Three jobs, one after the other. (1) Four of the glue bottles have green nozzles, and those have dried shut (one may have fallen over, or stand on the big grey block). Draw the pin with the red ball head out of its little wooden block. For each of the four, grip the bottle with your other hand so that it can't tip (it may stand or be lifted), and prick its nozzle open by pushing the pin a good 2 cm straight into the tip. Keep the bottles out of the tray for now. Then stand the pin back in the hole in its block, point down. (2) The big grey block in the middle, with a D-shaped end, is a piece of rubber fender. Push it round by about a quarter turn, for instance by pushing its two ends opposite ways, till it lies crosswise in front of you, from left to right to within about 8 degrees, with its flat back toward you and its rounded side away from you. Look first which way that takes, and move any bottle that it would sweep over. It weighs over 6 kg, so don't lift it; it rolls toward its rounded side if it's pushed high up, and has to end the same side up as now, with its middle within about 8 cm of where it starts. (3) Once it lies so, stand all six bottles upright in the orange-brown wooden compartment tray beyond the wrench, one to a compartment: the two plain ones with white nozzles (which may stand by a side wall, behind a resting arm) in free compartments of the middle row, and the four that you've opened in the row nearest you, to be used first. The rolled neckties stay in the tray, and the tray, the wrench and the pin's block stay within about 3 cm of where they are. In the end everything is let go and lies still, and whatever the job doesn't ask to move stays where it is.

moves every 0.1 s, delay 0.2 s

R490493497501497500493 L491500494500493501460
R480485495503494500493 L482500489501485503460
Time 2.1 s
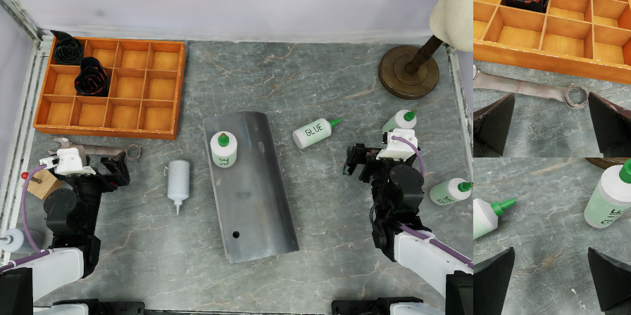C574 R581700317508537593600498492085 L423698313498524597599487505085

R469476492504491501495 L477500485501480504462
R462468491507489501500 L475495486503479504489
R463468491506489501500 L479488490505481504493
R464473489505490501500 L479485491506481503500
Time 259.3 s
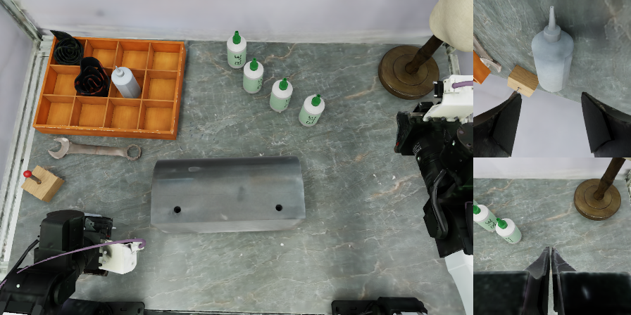C574 R580651318501536593600499499000 L415696268490591539485538409069

hold
hold
hold
hold
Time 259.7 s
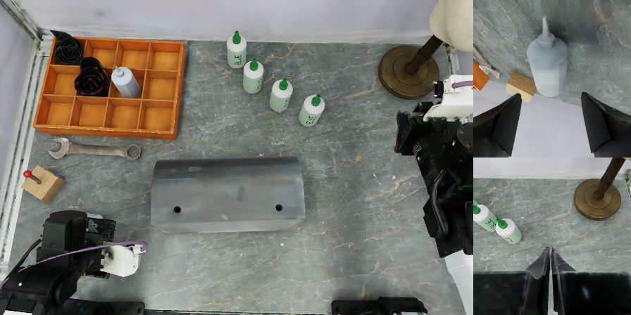C574 R580651318501536593600499499000 L416697267492592538483536408069

hold
hold
hold
hold
hold
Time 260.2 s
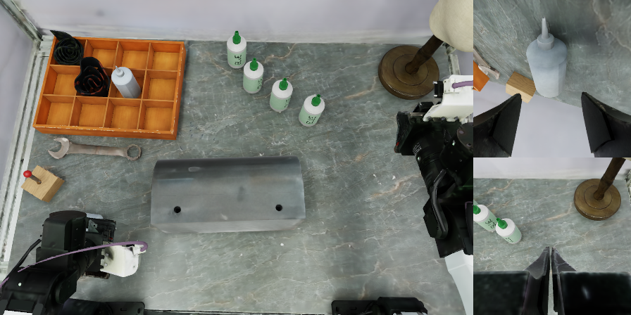C574 R580651318501536593600499499000 L416697267492592538484536408069

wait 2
L499503503
L498508505
L498512507
L499516508
L500517509
L500516510
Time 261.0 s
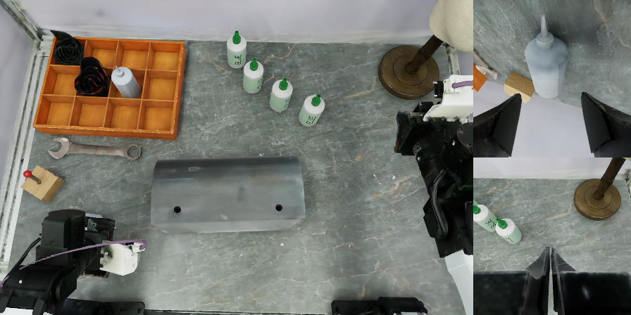C574 R580651318501536593600499499000 L415700267491593536484535408069

L500515511503500500500
L500515512503500500500
L500514511503500500500
L500514511504500500500
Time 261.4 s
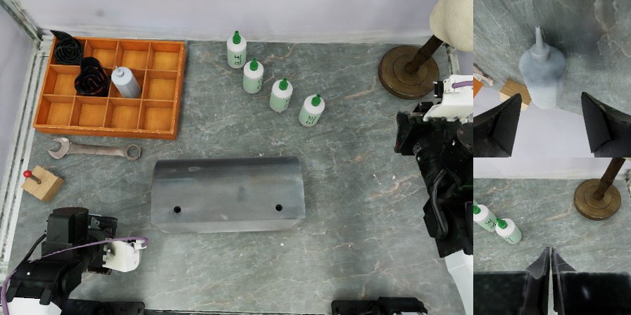C574 R580651318501536593600499499000 L415704269491593535484534407069

L500510509504500499500
L500508509504500499500
L500507509503500499500
L501509507
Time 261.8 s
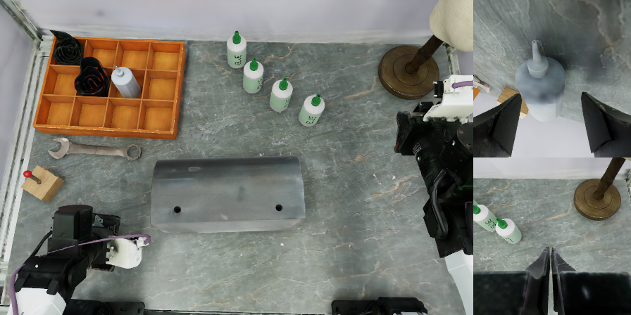C574 R580651318501536593600499499000 L414708270491593535484534407069

L501511506
L501511506
L500510506
L501508505
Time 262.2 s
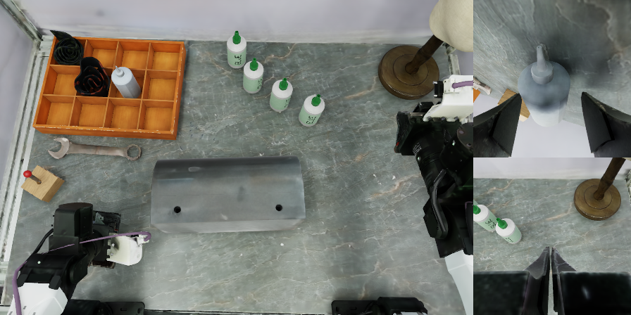C574 R580651318501536593600499499000 L414710272491593535485534407069

L501505504
L501503503
L501503502
L501504501
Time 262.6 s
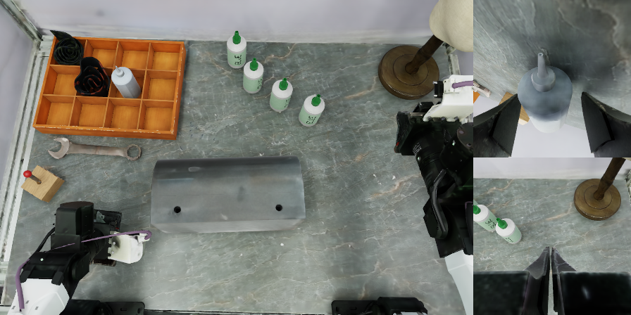C574 R580651318501536593600499499000 L414711273491593536485535407069

L501504501
L501503500
hold
hold
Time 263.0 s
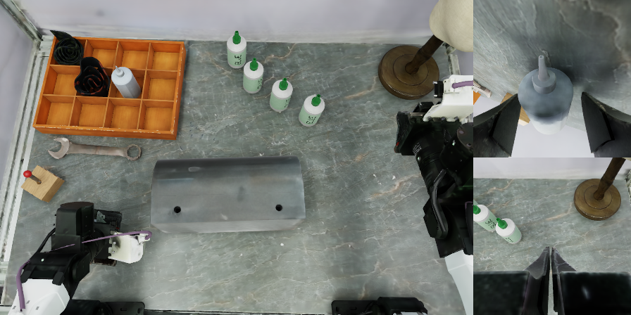C574 R580651318501536593600499499000 L414712273492593537485535408069

hold
hold
hold
hold
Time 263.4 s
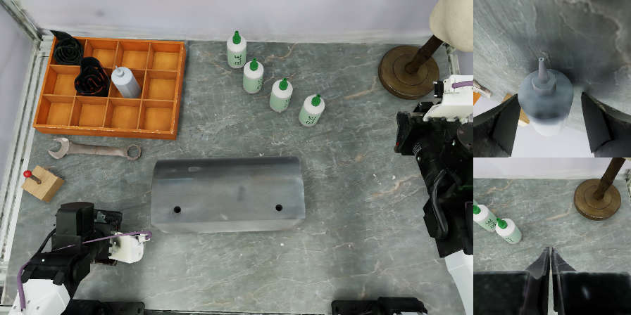C574 R580651318501536593600499499000 L414712273492592537485536408069

L500500500500500500460
L500500500500500500460
L500500500500500501460
L500500499500500501460
L499500499500500501460
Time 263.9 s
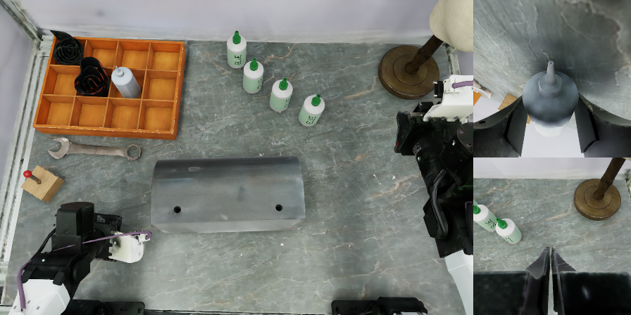C574 R580651318501536593600499499000 L414712273492592537485536408051

L499500499500500501460
L498495499501500500490
L498489500
L498484501502500500490
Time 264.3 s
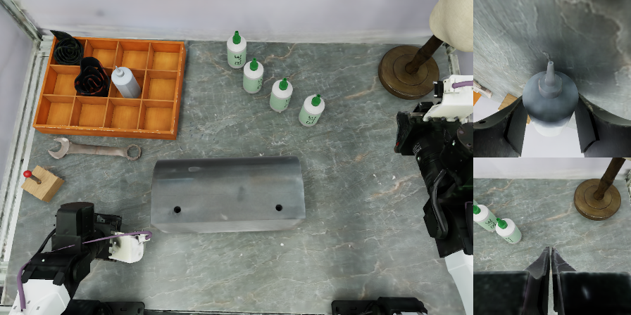C574 R580651318501536593600499499000 L414712273492592538485536408051

L499480502503500500490
L499475505504500500490
L499471508505500500490
L499469508505500500490
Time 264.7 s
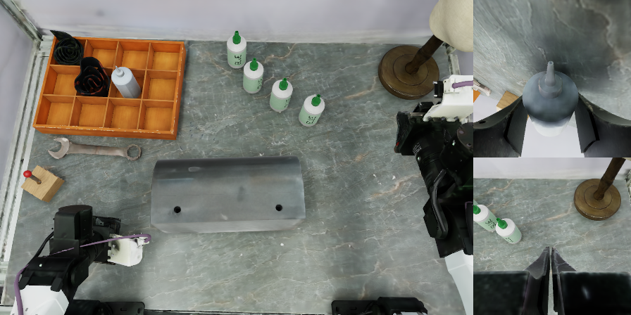C574 R580651318501536593600499499000 L414710271492592538485536408051

L499471505504500500490
L498472502
L498472501
L497462500
